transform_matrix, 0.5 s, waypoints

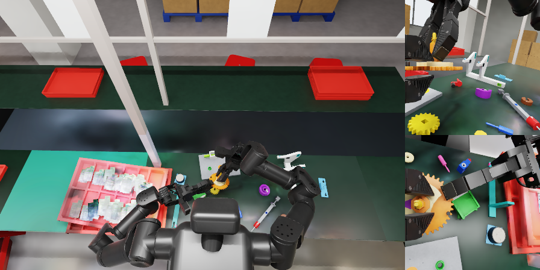R 363 -40 174, -25 43 -87, 97 6 -25, 27. L 331 5 156, 43 -88 -21, -25 10 -96, 22. Camera -89 12 1319, 53 3 -85, 3 -100 -2
right matrix: 0.055 0.967 -0.250 0.363 0.899 0.061 0.435 -0.040 0.435 -0.248 -0.865 0.174; gripper: 0.027
left matrix: -0.868 -0.255 0.427 0.331 -0.463 0.101 -0.880 0.005 0.181 -0.962 -0.206 0.156; gripper: 0.022

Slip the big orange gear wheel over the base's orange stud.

right matrix: 0.055 0.967 -0.249 0.363 0.899 0.061 0.434 -0.040 0.435 -0.248 -0.866 0.174; gripper: 0.000
left matrix: -0.867 -0.255 0.428 0.332 -0.464 0.101 -0.880 0.004 0.181 -0.962 -0.205 0.155; gripper: 0.000
